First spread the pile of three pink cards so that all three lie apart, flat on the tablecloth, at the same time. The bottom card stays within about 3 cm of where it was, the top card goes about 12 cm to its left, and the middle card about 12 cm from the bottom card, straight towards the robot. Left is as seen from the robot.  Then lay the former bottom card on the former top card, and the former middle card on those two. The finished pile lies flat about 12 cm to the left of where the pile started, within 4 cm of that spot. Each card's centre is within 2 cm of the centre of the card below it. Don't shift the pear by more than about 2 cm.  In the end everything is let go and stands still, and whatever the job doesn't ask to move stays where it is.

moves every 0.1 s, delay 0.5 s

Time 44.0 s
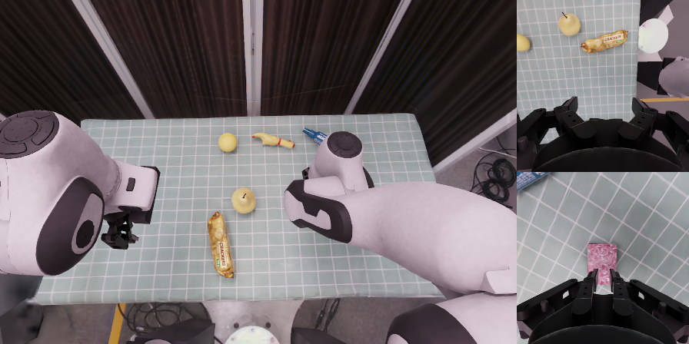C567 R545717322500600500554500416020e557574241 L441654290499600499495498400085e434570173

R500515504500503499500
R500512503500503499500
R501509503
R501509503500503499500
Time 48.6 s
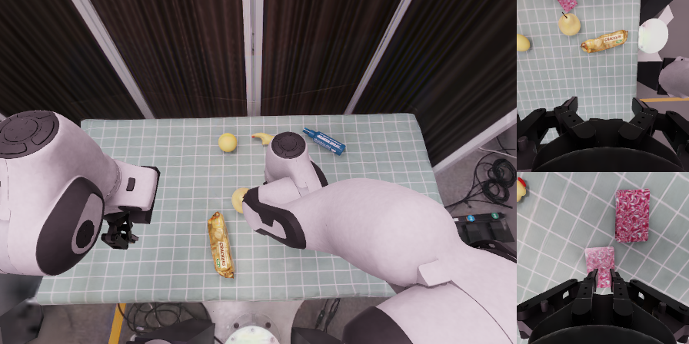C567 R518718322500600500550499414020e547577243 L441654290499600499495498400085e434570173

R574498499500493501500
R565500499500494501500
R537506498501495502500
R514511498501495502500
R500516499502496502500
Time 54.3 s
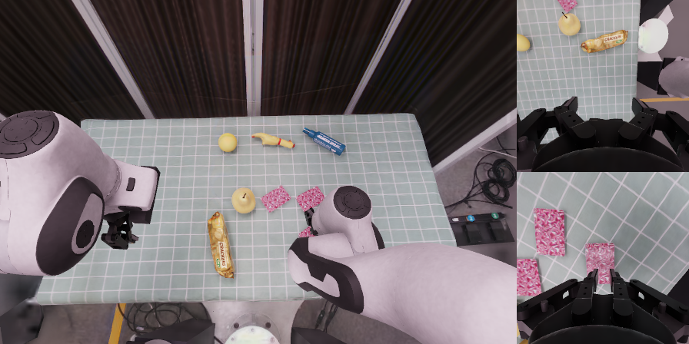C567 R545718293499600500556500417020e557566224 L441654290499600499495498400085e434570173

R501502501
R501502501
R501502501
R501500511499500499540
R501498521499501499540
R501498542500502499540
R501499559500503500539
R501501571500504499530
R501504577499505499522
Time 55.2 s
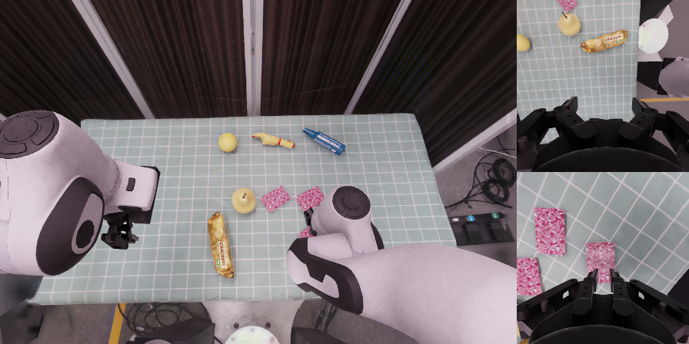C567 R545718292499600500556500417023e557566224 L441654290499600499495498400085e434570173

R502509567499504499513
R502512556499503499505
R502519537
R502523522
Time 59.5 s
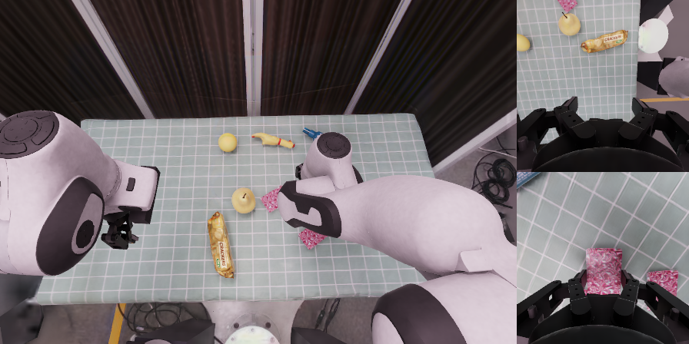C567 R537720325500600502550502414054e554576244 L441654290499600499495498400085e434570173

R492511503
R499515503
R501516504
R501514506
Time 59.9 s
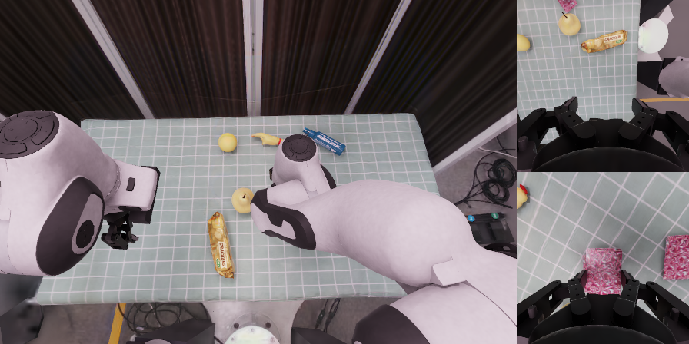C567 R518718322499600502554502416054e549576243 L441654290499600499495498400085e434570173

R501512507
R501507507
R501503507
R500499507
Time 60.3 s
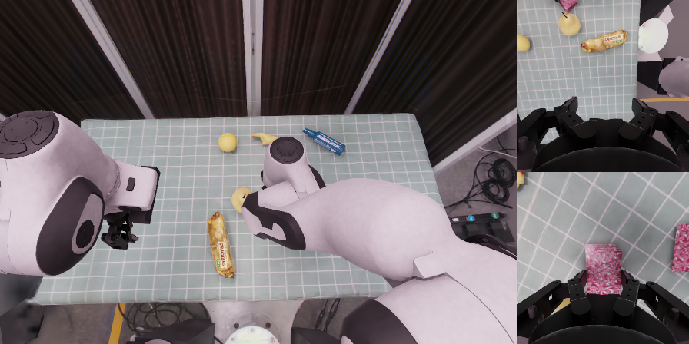C567 R516722321499600500554500416054e547578245 L441654290499600499495498400085e434570173

R500497507
R500497507
R501498506
R501499503
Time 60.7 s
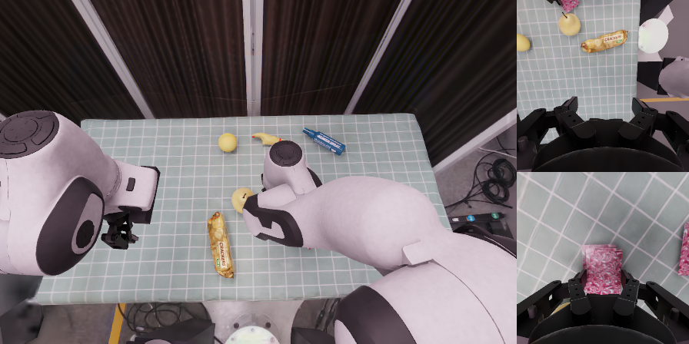C567 R516726321499600499554500416054e547580248 L441654290499600499495498400085e434570173

hold
hold
R500500498
hold
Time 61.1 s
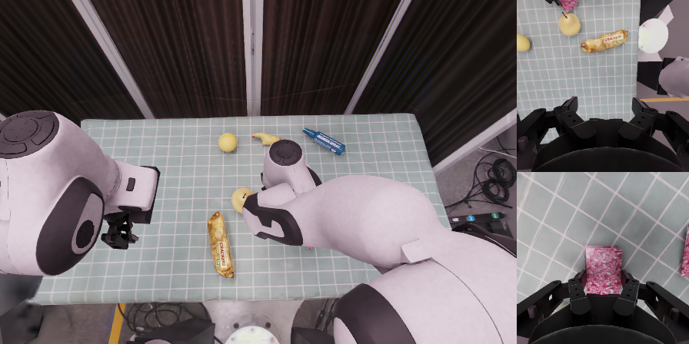C567 R516726323499600501554501416054e547580248 L441654290499600499495498400085e434570173

hold
hold
hold
R500499499499500500516
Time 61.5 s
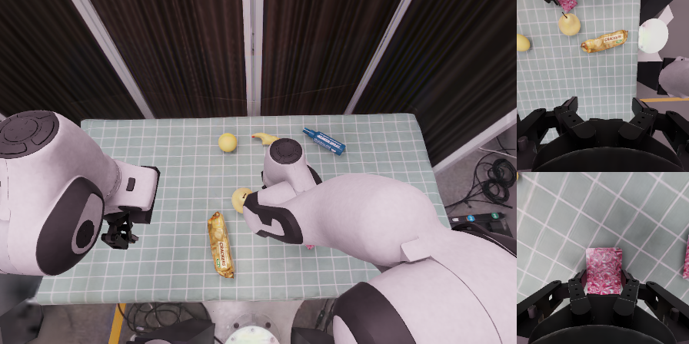C567 R516726323500600500554501416054e547581248 L441654290499600499495498400085e434570173

R500499499500500500516
R500498500500500500513
R500497500500500500505
R500487500
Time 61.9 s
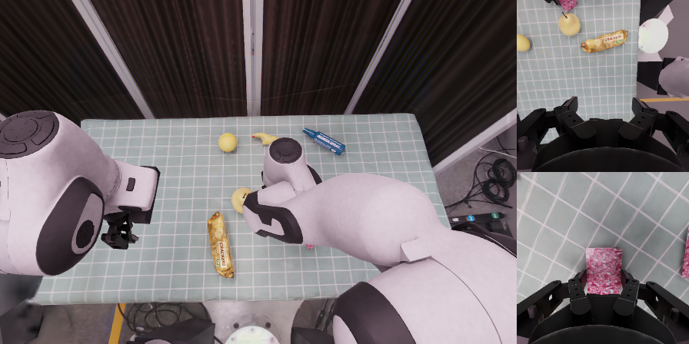C567 R516726323500600500554500416054e546581248 L441654290499600499495498400085e434570173

R500478499
R506474493
R512473486
R525479470500499501500
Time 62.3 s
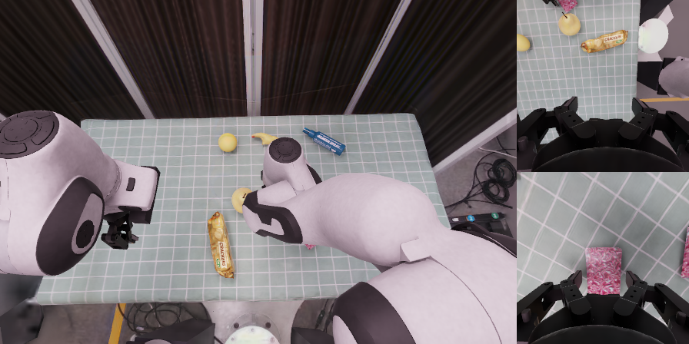C567 R516726323500600500554500416070e547580248 L441654290499600499495498400085e434570173

R539487456
R552492442500497501500
R558494436501497502500
R557494436502496502500
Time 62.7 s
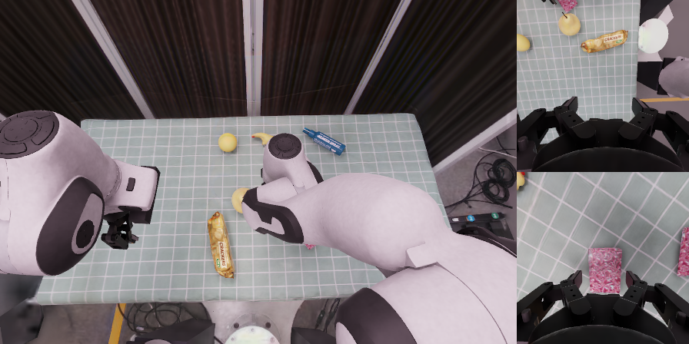C567 R517721324501600500554499416070e548578245 L441654290499600499495498400085e434570173

R555493437502497502500
R543494448502497502500
R533495459503497502500
R519503473503497502500
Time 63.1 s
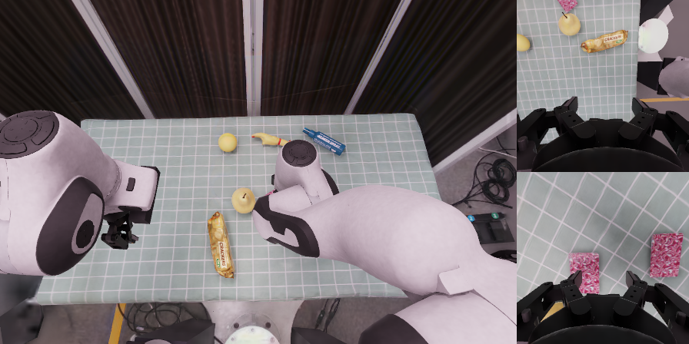C567 R528720313502600498554497416070e551573238 L441654290499600499495498400085e434570173

R510510484503498502500
R505516490503498502500
R504521494502498502500
R504522496502498502500
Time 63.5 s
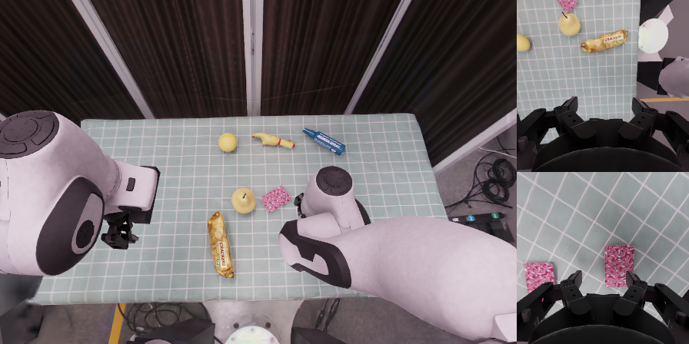C567 R543720299502600497555496417070e556569231 L441654290499600499495498400085e434570173

R504522497
R504517498
R504511499
R504506500
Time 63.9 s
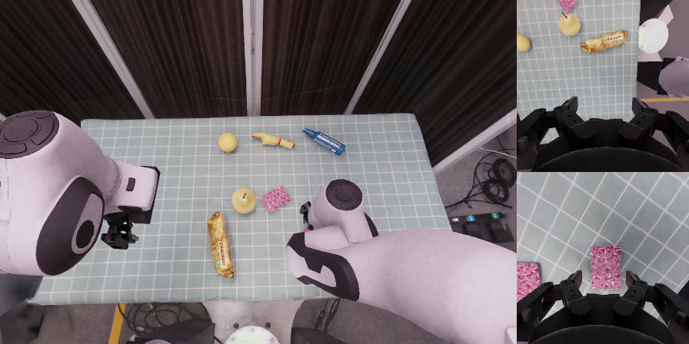C567 R544722295501600498555498417070e556568230 L441654290499600499495498400085e434570173

R504503501502497501500
R504502501502497501500
R504502500
R503502498
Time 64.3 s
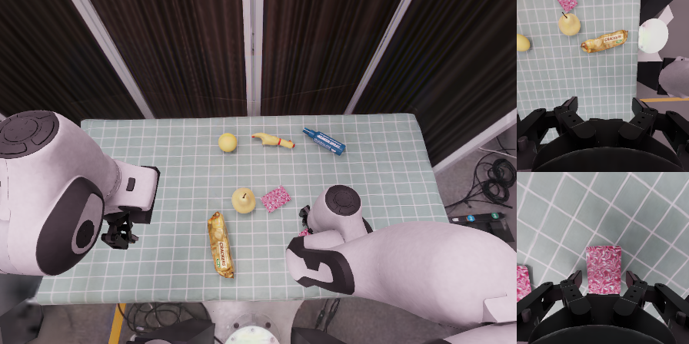C567 R544727294501600498555498417070e556570234 L441654290499600499495498400085e434570173

R502501497
R501501497
R499500497
R499499498
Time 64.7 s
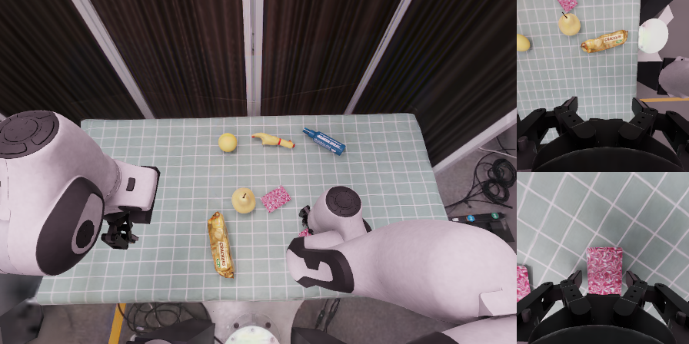C567 R545727295500600500557500418070e556571235 L441654290499600499495498400085e434570173

R498499499
R498498500
R498498500
R498498500
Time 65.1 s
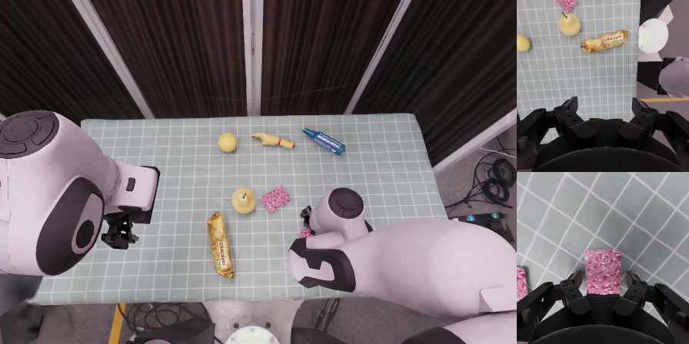C567 R546728295500600500558500418070e557571236 L441654290499600499495498400085e434570173

R498498500
hold
hold
hold
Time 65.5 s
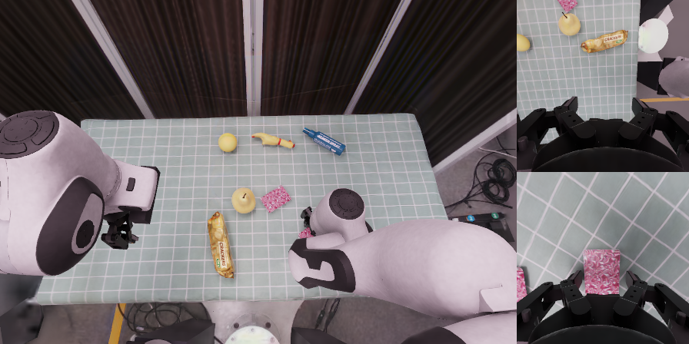C567 R546728295500600500557500418070e557571236 L441654290499600499495498400085e434570173

hold
hold
R501499500500501500484
R501500499499501500484
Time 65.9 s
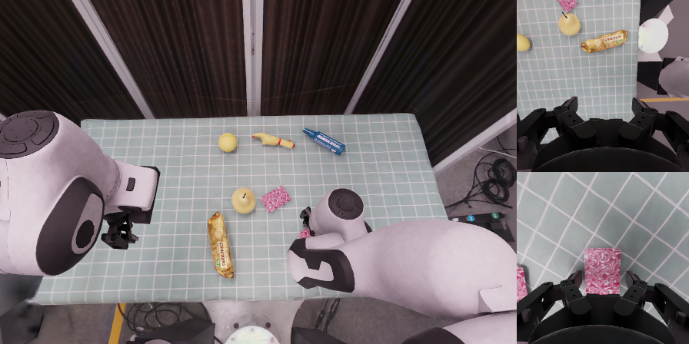C567 R545728295500600500557500418070e556571236 L441654290499600499495498400085e434570173

R501500499499500500487
hold
R500500499
hold
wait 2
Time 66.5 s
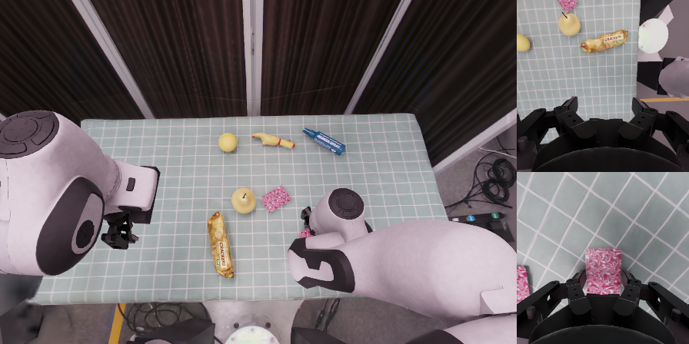C567 R545727295500600500557500418054e557571235 L441654290499600499495498400085e434570173

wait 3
R500487499
R500472500
R494467507
R488466514501501499500
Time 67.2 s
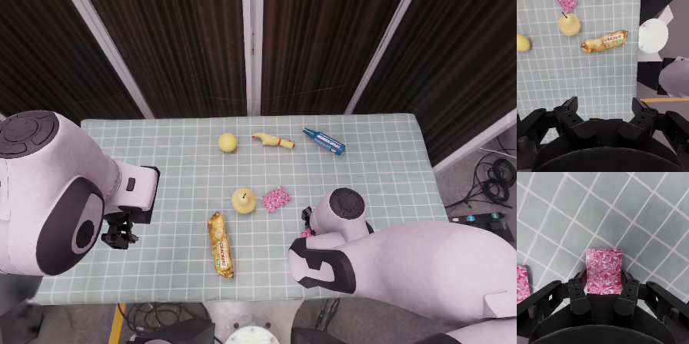C567 R545727295499600500557500418054e557570234 L441654290499600499495498400085e434570173

R474476527501502499500
R463486538501504500500
R450496550500505500500
R442502558500506500500
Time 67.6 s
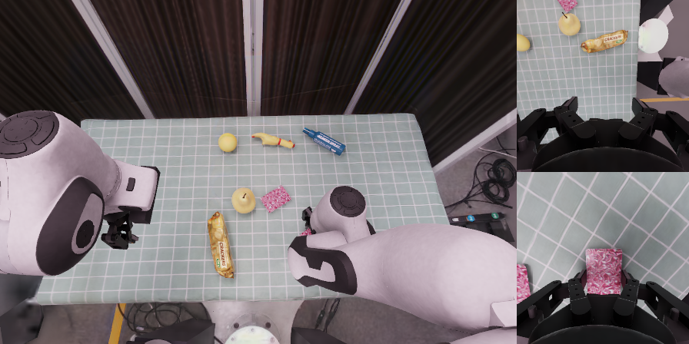C567 R545723294499600498557499418054e557569231 L441654290499600499495498400085e434570173

R441508561499506499500
R444512561499506499500
R456515552499505498500
R468517543499505498500
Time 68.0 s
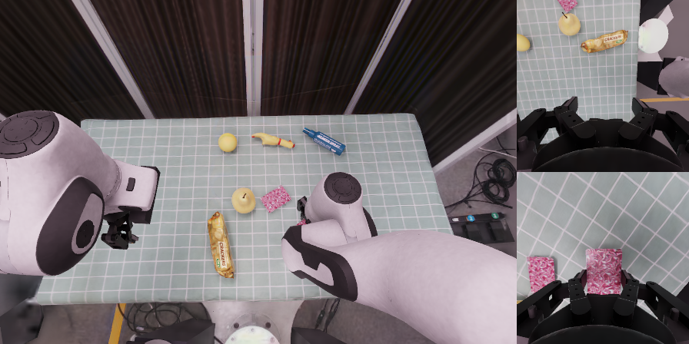C567 R538715302499600500557501418054e555568228 L441654290499600499495498400085e434570173

R482521530499504497500
R491523520499503497500
R497524513500503497500
R499524510500503497500
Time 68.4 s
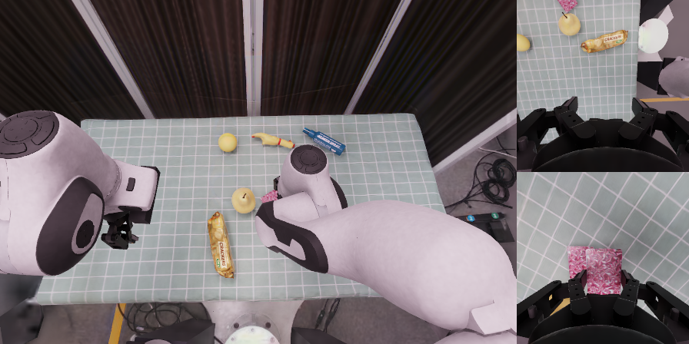C567 R521714316498600500554502416054e551572236 L441654290499600499495498400085e434570173

R499521510501502497500
R499520511502502498500
R499515512503502498500
R499512512503502498500
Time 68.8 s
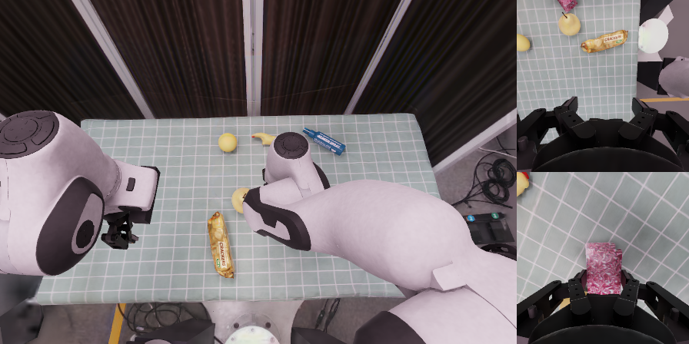C567 R516718321498600498553500415054e549576243 L441654290499600499495498400085e434570173

R500509512503502498500
R500507512503502497500
R500507512503502497500
R500507511503502497500
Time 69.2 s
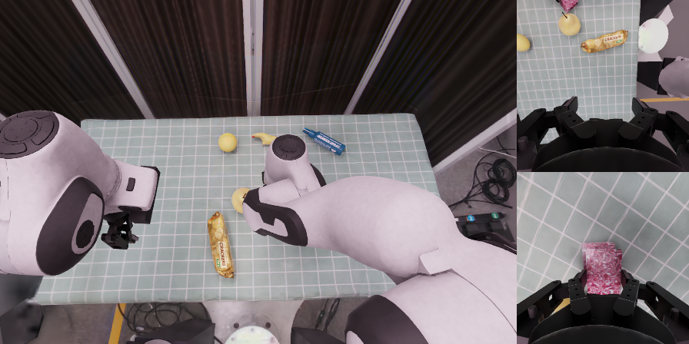C567 R516722320498600497553499415054e549578245 L441654290499600499495498400085e434570173

R499507509502502498500
R498506506
R499503504
R500501502
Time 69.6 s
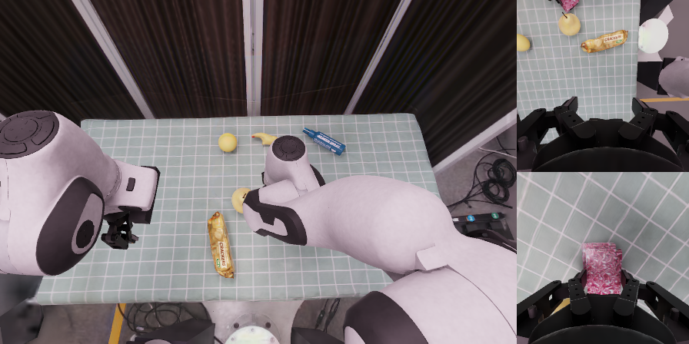C567 R516723321499600498553499415054e548579247 L441654290499600499495498400085e434570173

hold
R501498499
R500498499
R500498499
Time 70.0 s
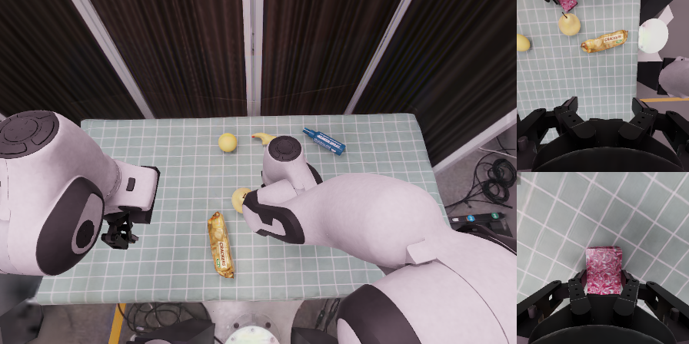C567 R516725323500600499552499414054e547580248 L441654290499600499495498400085e434570173

R500498499
R500498499
R500498498
R500498498
R500498499
R500498498500500500516
R500497498500500500516
R500497498500500500514
R500497498500500500505
R500488497
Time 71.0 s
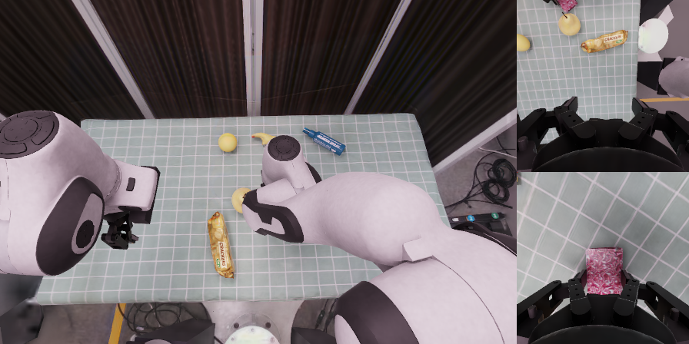C567 R516725324500600499551499414054e547581248 L441654290499600499495498400085e434570173

R501479497
R501463496
R501449494
R501445493
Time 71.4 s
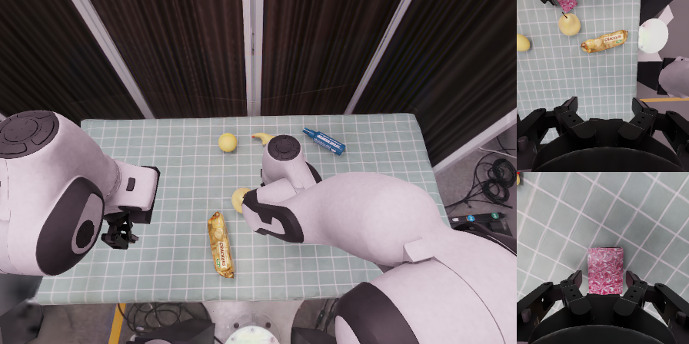C567 R516724324500600500551500414070e547580248 L441654290499600499495498400085e434570173

R501446492
R501459491
R501472491498500502500
R502487491497500502500
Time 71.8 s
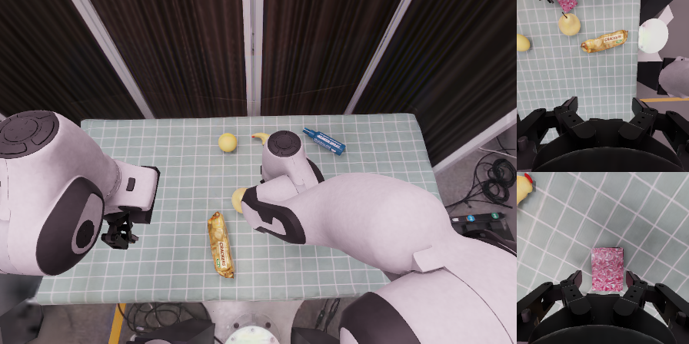C567 R516717325501600501552500414070e548577243 L441654290499600499495498400085e434570173

R502497491497500502500
R501502492497499502500
R501503493497499502500
R500503494497499502500
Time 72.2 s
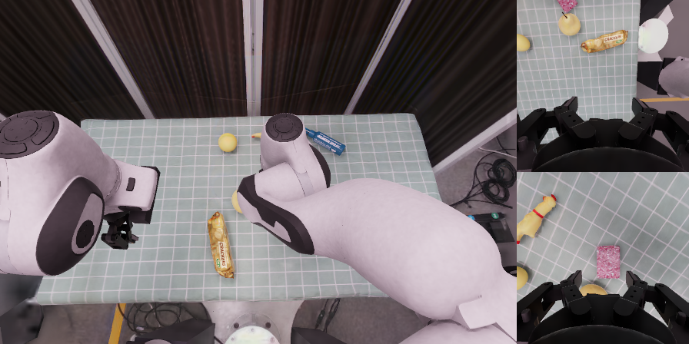C567 R515701326502600502551501414070e550572235 L441654290499600499495498400085e434570173

R500502495497499502500
R500501496498499502500
R500501498
hold
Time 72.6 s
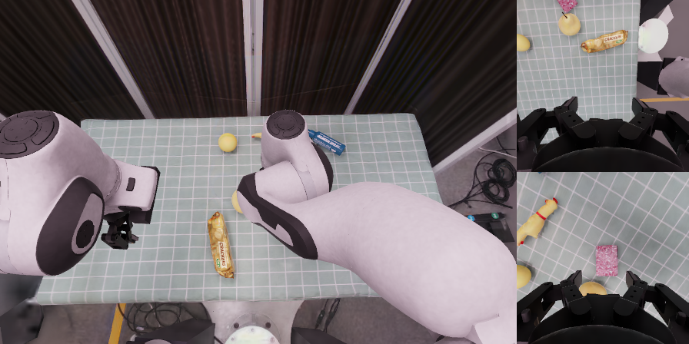C567 R516700325502600502551501414070e550571233 L441654290499600499495498400085e434570173

hold
hold
hold
hold
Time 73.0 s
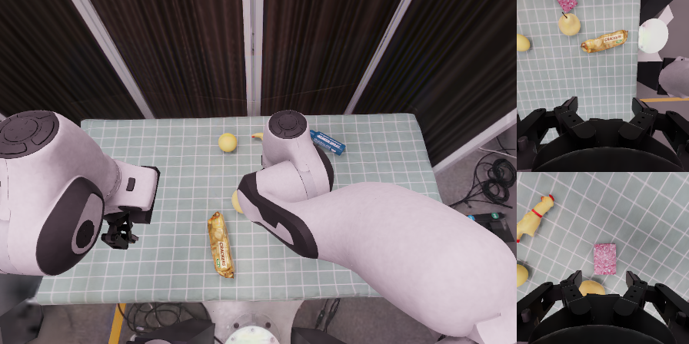C567 R516701324500600500551500414070e551570233 L441654290499600499495498400085e434570173

hold
hold
hold
hold
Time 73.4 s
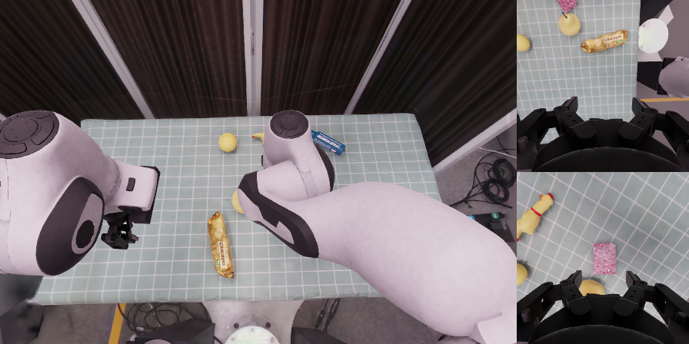C567 R516701323500600500551500414070e551570233 L441654290499600499495498400085e434570173

hold
hold
hold
hold
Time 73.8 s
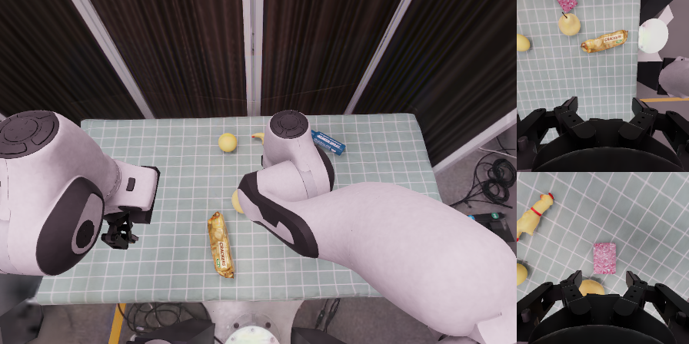C567 R516701323500600500551500414070e551570233 L441654290499600499495498400085e434570173

hold
hold
hold
hold
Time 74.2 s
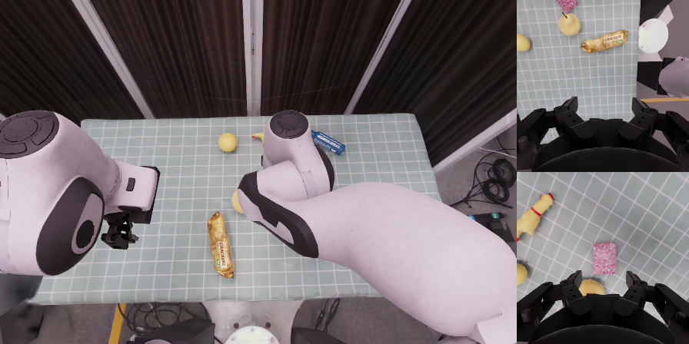C567 R516701323500600500551500414070e551570233 L441654290499600499495498400085e434570173

done
